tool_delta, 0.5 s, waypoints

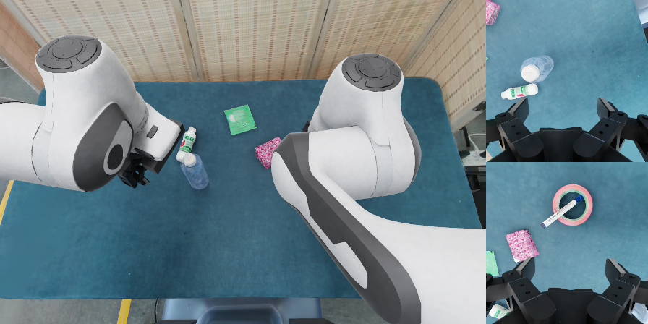R 144 607 237, 0 100 2, 23 2 -97, 85. L -204 571 235, -1 100 0, -43 0 -90, 85. Camera 843, -2 92 38, 100 3 0

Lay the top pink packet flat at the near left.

R478436545498499484500 L507432518500502521500
